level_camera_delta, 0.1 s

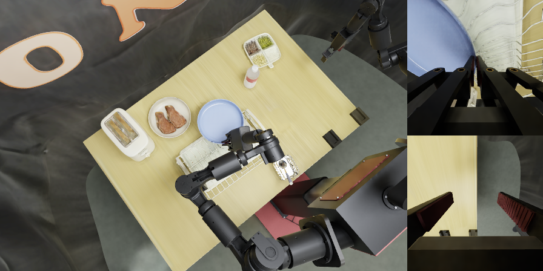R 581 1319 666, 1 100 -2, 80 0 60, 86. L 78 1322 245, -31 94 9, 16 15 -98, 4. Camera 1475, -1 98 21, 100 1 0

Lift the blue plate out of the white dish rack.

L498500501500500501496
